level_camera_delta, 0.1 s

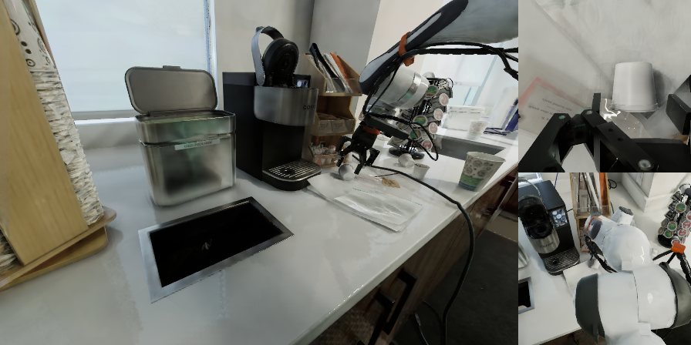R 322 284 669, -34 92 -19, -94 -33 8, 69. Camera 316, 2 42 91, 100 -4 0

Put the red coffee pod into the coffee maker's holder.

R497507506502499500500
